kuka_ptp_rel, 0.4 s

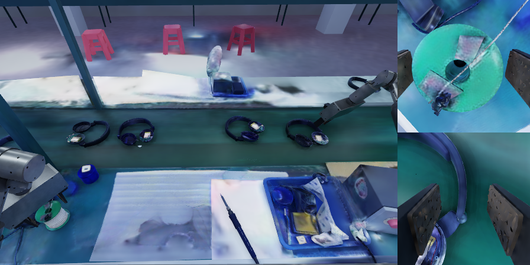R joints 137 -69 -61 -42 30 85 -43, 771 -579 49, 33 15 -93, 40 -92 0, 40. L joints 84 117 -84 -130 21 126 -64, 345 456 63, 12 20 -97, 84 -54 -1, 78. Torso joints 142. Base. Camera 81 0 623, 74 0 -68, 0 -100 0

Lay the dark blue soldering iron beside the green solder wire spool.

L: PTP_REL {A1 -9.55, A2 -2.51, A3 -1.57, A4 -3.49, A5 -0.30, A6 13.03, A7 0.17}
